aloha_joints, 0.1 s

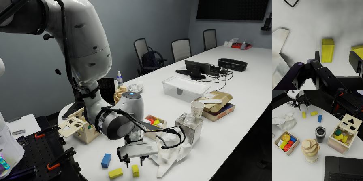R joints -48 42 10 -129 -45 168 -56, 413 -251 70, -2 -1 -100, -86 52 1, 57. Camera 116 -632 675, 57 69 -45, 76 -65 -2
[-0.844, 0.730, 0.180, -2.248, -0.791, 2.928, -0.982, 0.65]

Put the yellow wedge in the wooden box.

[-0.862, 0.762, 0.193, -2.221, -0.783, 2.937, -1.004, 0.65]
